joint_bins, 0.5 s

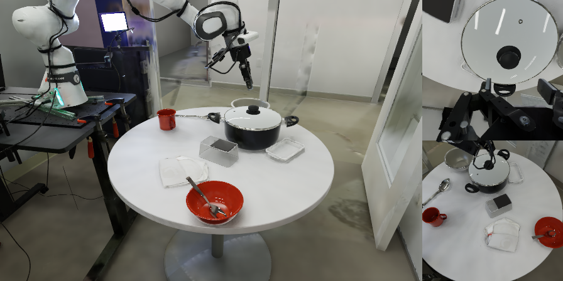R joints -9 47 16 -82 -23 147 15, 809 49 246, 34 -1 -94, -5 100 -3, 72. Camera 838 -971 549, -16 86 -48, 98 19 0

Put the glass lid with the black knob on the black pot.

127 128 129 128 127 128 128 218
